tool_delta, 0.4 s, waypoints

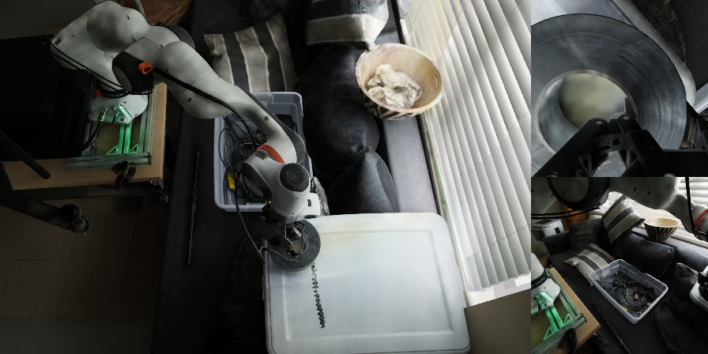R 40 1080 358, -7 100 -4, -74 -2 67, 42. Camera 1149, 0 89 45, 100 0 0

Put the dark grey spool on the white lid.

R486474502506501498464
